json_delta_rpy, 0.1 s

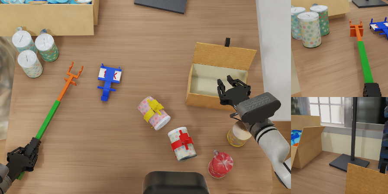R 426 -168 237, 83 35 -44, 38 -92 0, 23. L 274 406 43, 74 -35 -57, -42 -91 0, 23. Camera -6 51 1324, 34 0 -94, 1 -100 0

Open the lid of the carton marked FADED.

{"right": {"grip": 0.35}, "left": {"position": {"x": -0.1, "y": 0.3, "z": -3.3}, "grip": 0.00}}
